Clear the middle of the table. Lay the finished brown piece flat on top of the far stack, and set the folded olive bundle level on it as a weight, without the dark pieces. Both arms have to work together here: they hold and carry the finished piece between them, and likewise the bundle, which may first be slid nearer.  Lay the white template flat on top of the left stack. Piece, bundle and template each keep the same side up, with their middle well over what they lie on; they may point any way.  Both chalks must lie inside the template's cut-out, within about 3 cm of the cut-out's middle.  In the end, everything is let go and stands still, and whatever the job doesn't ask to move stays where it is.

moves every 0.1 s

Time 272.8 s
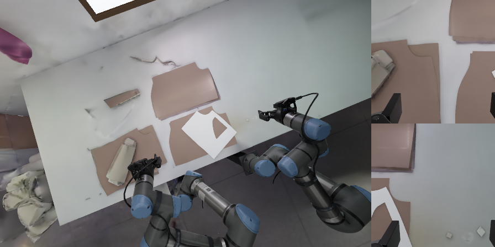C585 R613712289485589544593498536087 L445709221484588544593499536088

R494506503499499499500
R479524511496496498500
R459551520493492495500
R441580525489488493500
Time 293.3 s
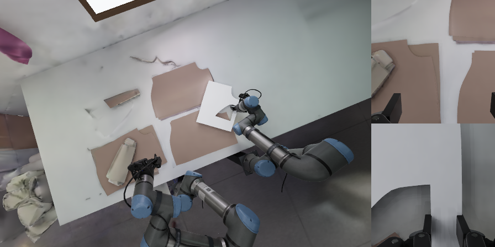C585 R603806303500600500594500465026 L445709221484588544593499536088

R524503513500538500490
R524503513500538500490
R524503512500537500490
R524504511500536499490
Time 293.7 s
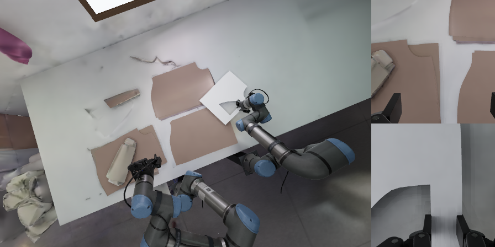C585 R612807307500600500567500426026 L445709221484588544593499536088

R524503510500534499490
R523503510500533500490
R522503508500530500490
R520503507500528500490
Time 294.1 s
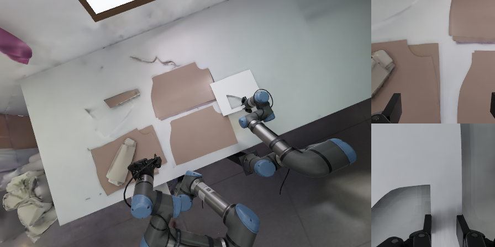C585 R619808310500600500536500407026 L445709221484588544593499536088

R517503506500524500490
R515503505500521500490
R512502505500516500490
R509502503500512500490
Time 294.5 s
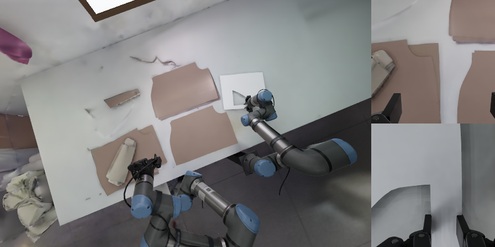C585 R625808312500600500507500400026 L445709221484588544593499536088

R506501502500507500490
R503501500500504500490
hold
hold
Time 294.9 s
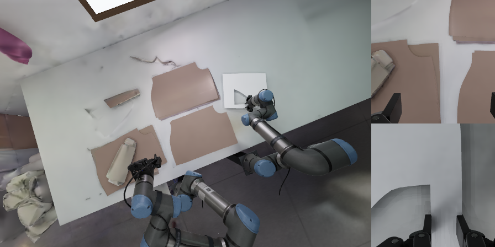C585 R626808312500600500502500400026 L445709221484588544593499536088

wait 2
R501502500
R500503500
R500504500
R500503500
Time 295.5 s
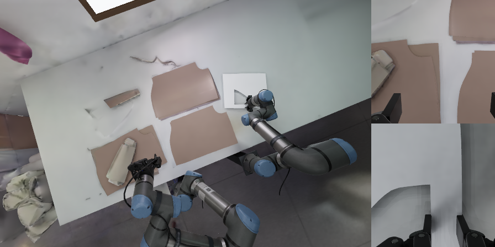C585 R626809312500600500502500400026 L445709221484588544593499536088

R500503500
R500502500
R500503500
R500503500
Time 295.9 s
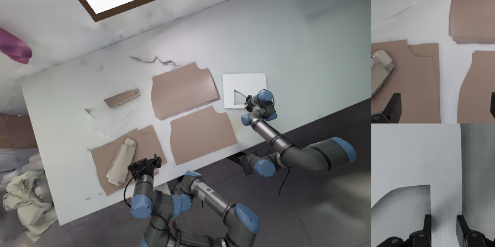C585 R626810312500600500502500400026 L445709221484588544593499536088

R500503499
R500503499
R500503500
R500502500
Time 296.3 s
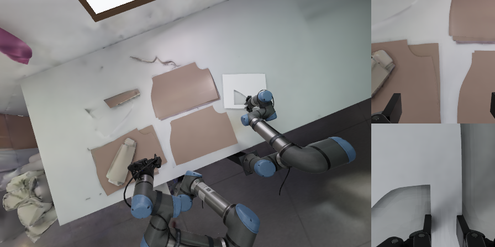C585 R626811312500600500502500400026 L445709221484588544593499536088

R500502500
hold
hold
R500501500
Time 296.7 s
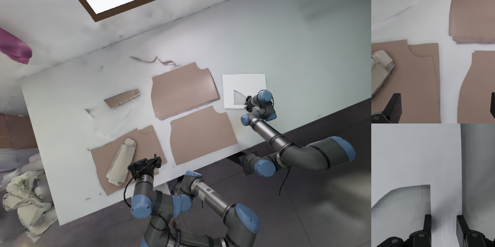C585 R626812312500600500502500400026 L445709221484588544593499536088

hold
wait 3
R500500500500500500516
R500500500500500500516
R500500500500500500516
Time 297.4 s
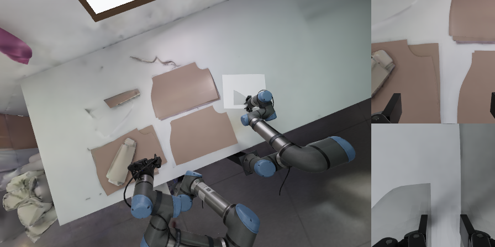C585 R626812312500600500502500400038 L445709221484588544593499536088

R500500500500500500508
R498491498
R496482495
R488474487
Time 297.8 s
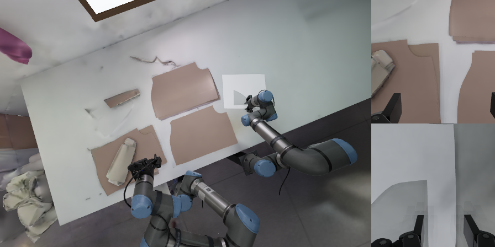C585 R625808311500600500502500400042 L445709221484588544593499536088

R482474481
R486484484
R494493493
hold
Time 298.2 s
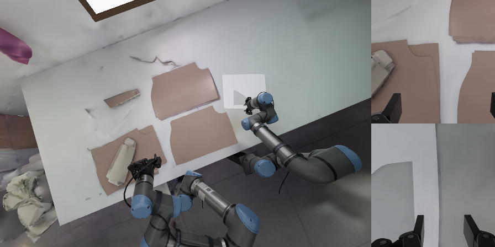C585 R621803306500600500502500400042 L445709221484588544593499536088

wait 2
R498500499500498500500
R496500497500494500500
R492500494500489500500
R488501491500484500500
R484501488500478500500
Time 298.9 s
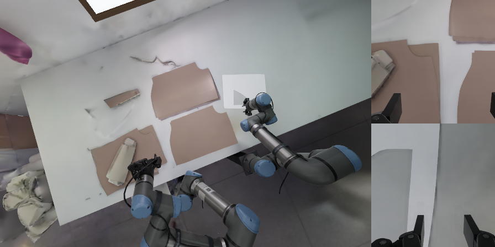C585 R619803305500600500513500401042 L445709221484588544593499536088

R482502485500473500500
R480502483500469500500
R479503481500467500500
R478503479501464500500
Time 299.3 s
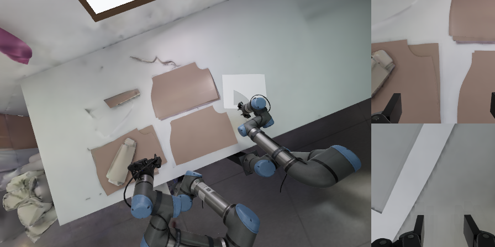C585 R611804298500600499554499416042 L445709221484588544593499536088

R478503477501462500500
R478504476500460500500
R479504476500460500500
R480504475500460501500
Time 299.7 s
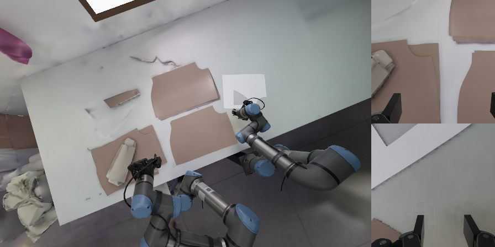C585 R603806289501600500588499452042 L445709221484588544593499536088

R482503475500461501500
R483504476500462500500
R485504478500464500500
R487504479500467500500
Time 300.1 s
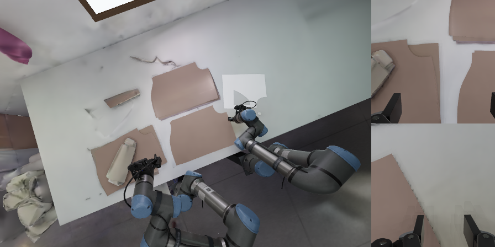C585 R597808280500600500600500497042 L445709221484588544593499536088

R490503481500470500500
R491502483500475500500
R493502487501479501500
R495501491500485501500
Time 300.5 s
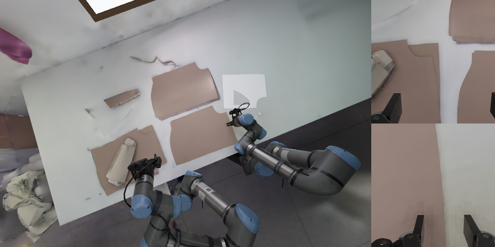C585 R594809275500600500596500528042 L445709221484588544593499536088

R497501494500490500500
R498500498500496500500
hold
hold
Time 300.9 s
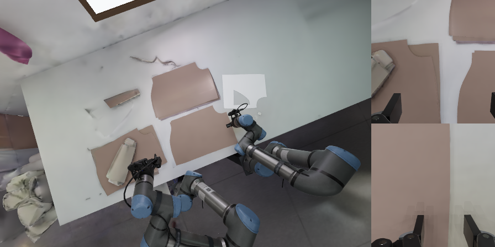C585 R594809274500600500594500534042 L445709221484588544593499536088

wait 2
L498506502499500499500
L493524508497501498500
L488552517494503496500
L487580525490505494500
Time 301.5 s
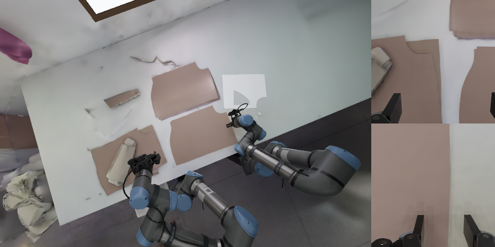C585 R594809274500600500594500534042 L443717224486590542594498535088

L494602530487506493500
L506619530485506493500
L522629524484507494500
L535630514483508495500
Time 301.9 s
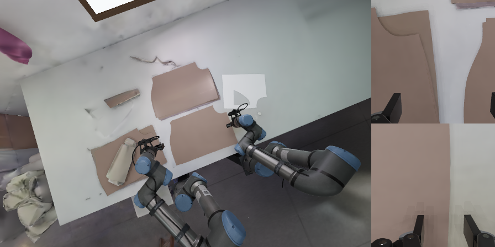C585 R594809274500600500594500534042 L446764235498597523596496527088

L546623502483508497500
L550609492484508499500
L548589484486507500500
L539566482489506500500
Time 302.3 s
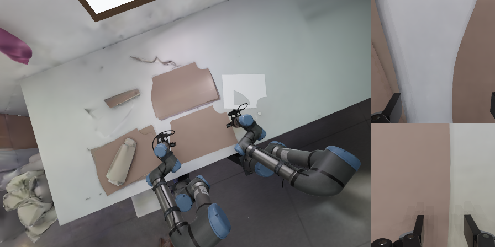C585 R594809274500600500594500534042 L463801232500600504598499518088

L525540486494503500500
L511518493
L502504498
hold
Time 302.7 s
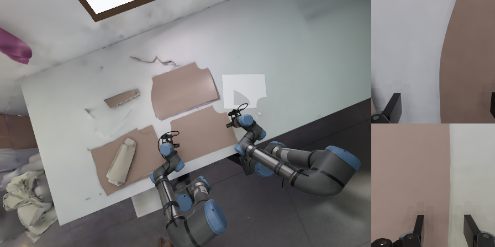C585 R594809274500600500594500534042 L467809229500600500599500516088

hold
hold
R501501500500500500483 L500501500499500500460
R501502500500500500483 L500502499499500500460
R501503500500500500485 L499503500500500500460
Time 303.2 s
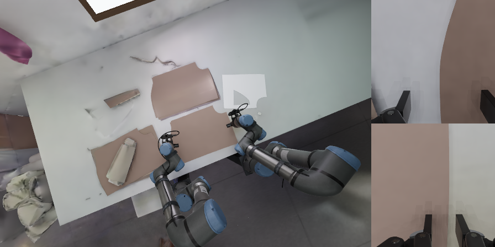C585 R594809274500600500594500534025 L467809229500600500599500516063

R501503500 L499503500500500500460
R501503500 L499503500500500500470
R501502500 L500502500500500500477
R501502500 L500501500500500500491
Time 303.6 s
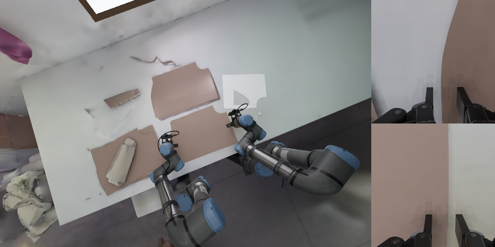C585 R594810274500600500594500534025 L467810229500600500599500516025

R501503500 L500502500
R500504500 L500503500
R500504500 L500503500
R500503500 L500503500
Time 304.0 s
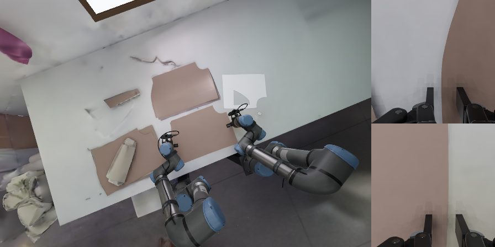C585 R594811274500600500594500534025 L467810229500600500599500516025

R501502500 L500502499
hold
R500501500 L500501500
R500501499
R500502499
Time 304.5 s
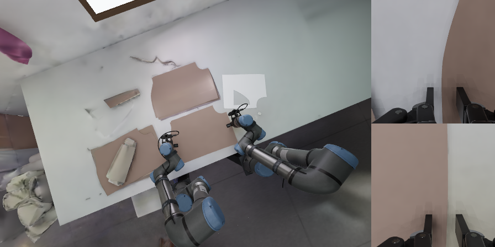C585 R594811274500600500594500534025 L467811229500600500599500516025

hold
L500501500
R499501500
hold
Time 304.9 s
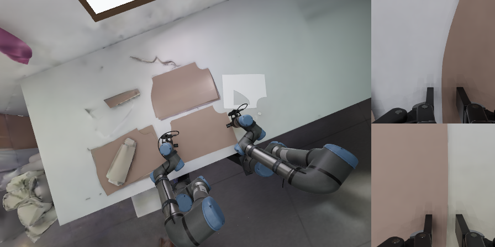C585 R594812274500600500594500534025 L467811229500600500599500516025

L500501500
hold
hold
L500501500
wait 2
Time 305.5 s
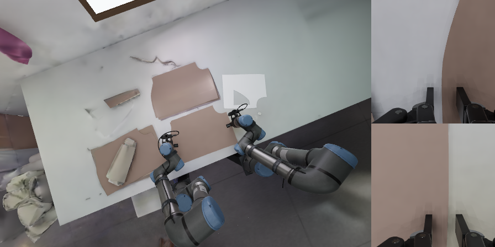C585 R594812274500600500594500534025 L467812229500600500599500516025

L500501500
hold
hold
L500501500
hold
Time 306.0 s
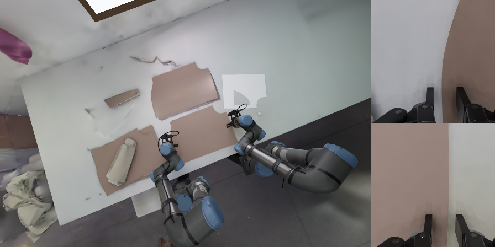C585 R594812274500600500594500534025 L467812229500600500599500516025

hold
hold
L500501500
hold
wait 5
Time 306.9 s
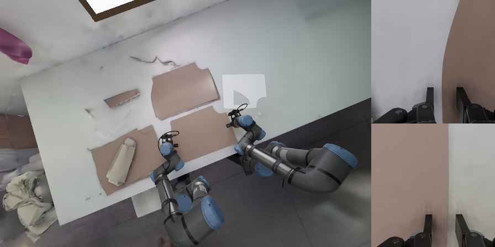C585 R594812274500600500594500534025 L467812229500600500599500516025

R500500500500500500475 L501499500500500500475
R499500500500500500475 L501498500500500500475
R499500500500500500477 L502498500500500500476
R501501500500500499492 L499499500500500501489
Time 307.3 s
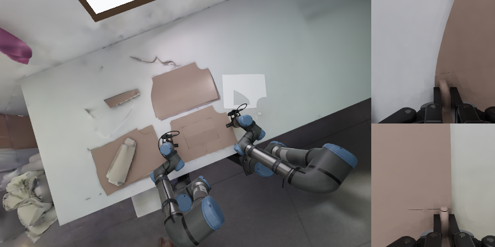C585 R593812274499600500594501534009 L468812229501600500599499516012

R501501499500500499492 L500499500500500501489
R501501499500500499492 L499499500500500501489
hold
R502500500
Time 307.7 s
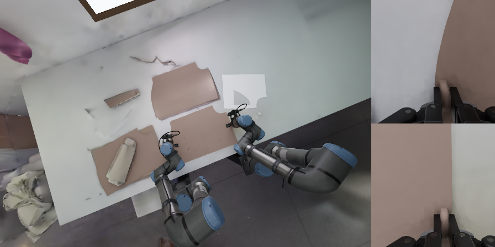C585 R593812274500600500594500534009 L468812229500600500599500516012

R502500500
hold
hold
R499490499 L501489501
R497479498 L504478502
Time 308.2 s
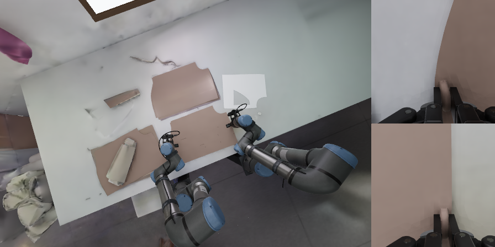C585 R593810273500600500594500534009 L468810229500600499599500516011

R490463497 L509462505
R485455495 L514455506
R479448493 L520448509
R477447492 L522446509
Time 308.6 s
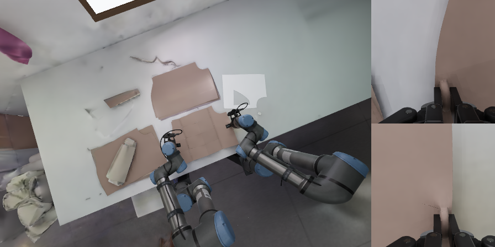C585 R589796272500600500594500534009 L472796231500600499599500516011

R481443494 L518442508
R486441495 L513441505
R492440499 L506440505
R493440501 L503440506
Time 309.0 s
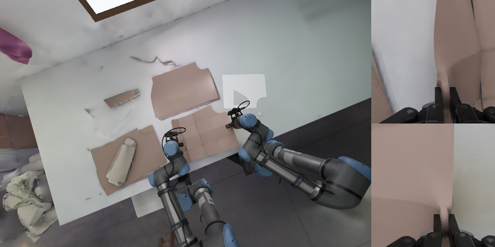C585 R583772270500600500594500534009 L478773233500600499599500516009

R490448517 L494447520
R486455531 L488455533
R482464544 L482463545
R482467545 L482467546
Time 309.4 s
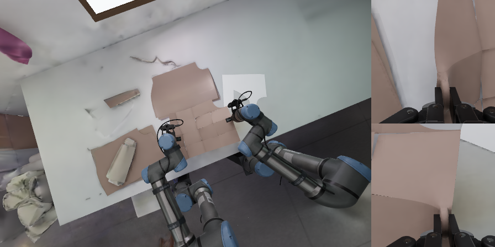C585 R578756281500600500594500534009 L474756245500600500599500516009

R481469547 L481469548
R481469547 L481468548
R481469547 L480468548
R481469547 L480468547
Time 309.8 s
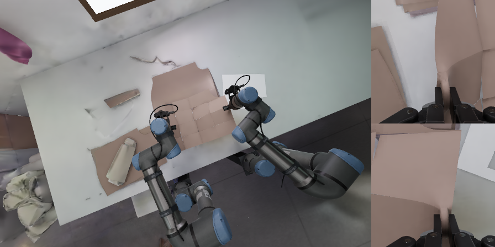C585 R570745299500600500594500534009 L467745263500600500599500516009

R481469547 L480468548
R481469547 L480468548
R481469546 L481469548500501500492
R481469546 L481470547
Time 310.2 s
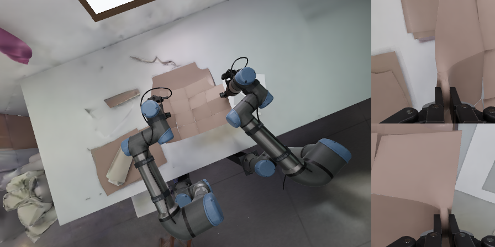C585 R563733316500600500594500534009 L459733280500600500599500516009

R484473541 L483473541
R486477537500501500492 L485476537
R492487521 L492486521
R497495509 L497494509
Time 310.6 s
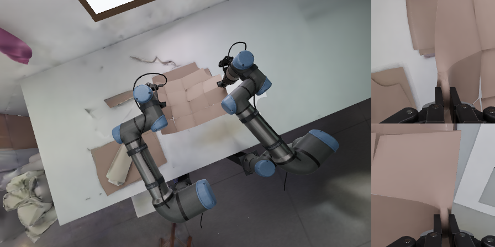C585 R559726327500600500594500533009 L455726292500600500599500515009

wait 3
R499504504 L499504504
R498508508 L497508508
R496512511 L495512511
R495511511 L495511512
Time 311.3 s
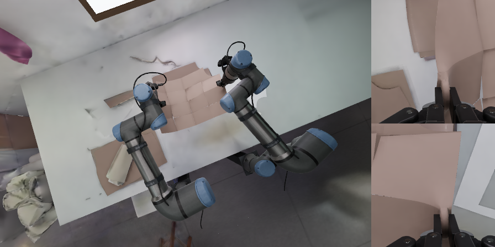C585 R558729330500600500594500533009 L454729294500600500599500515009

R495511511 L495511512
R495511512 L495511512
R495512512 L495512512
R495510511 L496511511
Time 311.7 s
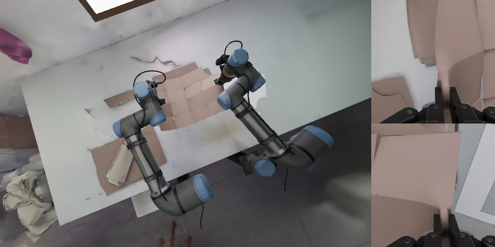C585 R556733334500600500594500533009 L452733298500600500599500515009

R496510510 L496511511
R496510511 L496511511
R496512511 L495511512
R495512512 L495511512
